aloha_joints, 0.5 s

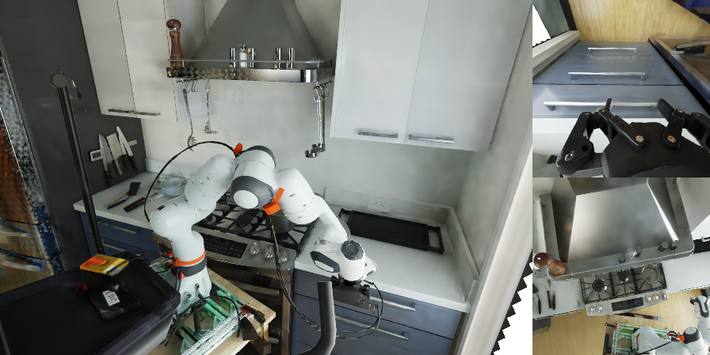R joints -82 44 29 -117 20 160 -99, 407 -456 -23, 40 14 -91, -33 94 0, 87. Camera -502 -835 857, 69 62 -38, 67 -74 0
[-1.428, 0.762, 0.503, -2.037, 0.344, 2.795, -1.726, 1.00]

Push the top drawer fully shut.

[-1.423, 0.771, 0.501, -2.027, 0.343, 2.798, -1.724, 1.00]
